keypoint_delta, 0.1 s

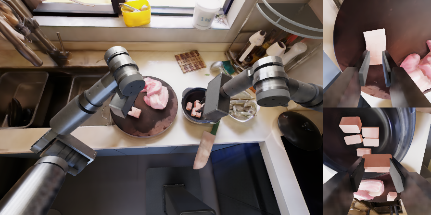R 194 535 239, -22 97 8, -27 2 -96, 31. L -105 553 241, -5 100 2, 38 0 93, 17. Camera 654, 5 92 40, 100 -5 0

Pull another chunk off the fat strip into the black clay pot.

R534494506512505488515503497 L500500500498500496502500504
